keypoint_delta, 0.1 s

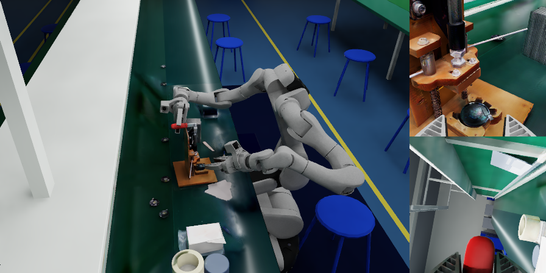R -116 896 1379, 2 -5 -100, -17 98 -5, 32. L 33 1084 1364, -64 50 58, 67 -1 74, 55. Camera 1184, 0 56 83, 100 0 0

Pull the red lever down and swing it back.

R492510502490507499502500501 L500500500503500503497500497
